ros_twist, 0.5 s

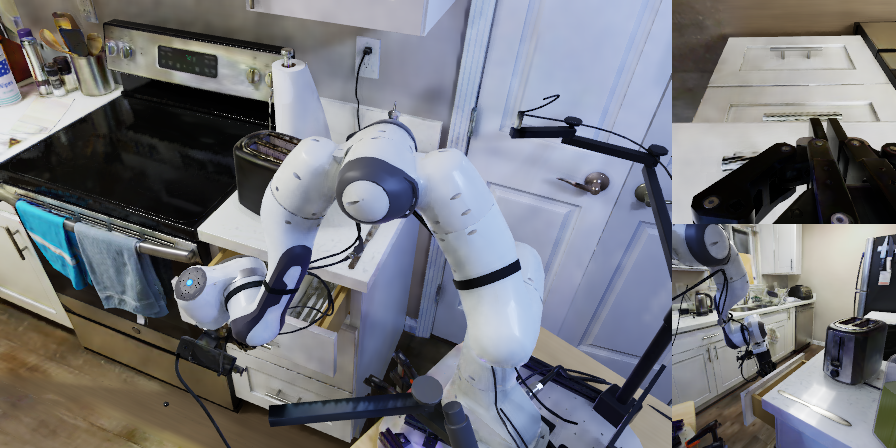R 484 255 -150, 11 -32 -94, 93 38 -2, 8. Camera -222 630 863, 56 -54 -63, -69 -73 1

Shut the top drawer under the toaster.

twist: {linear: {x: 0.041, y: -0.096, z: -0.002}, angular: {x: 0.00, y: 0.00, z: 0.01}}
gripper: {position: 0.008}
